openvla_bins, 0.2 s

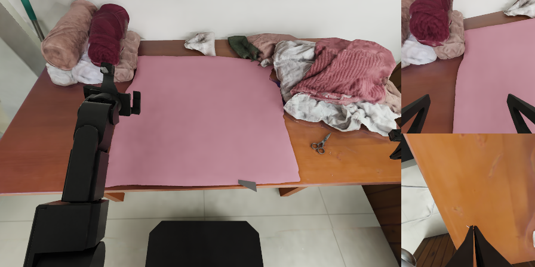R 597 71 546, -11 49 87, 23 -84 50, 2. L -254 -125 563, -10 -48 87, 98 9 16, 99. Base. Camera 567, 1 -51 -86

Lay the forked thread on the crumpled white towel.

127 111 127 133 136 154 0 128 128 128 128 128 128 253 128 128 128
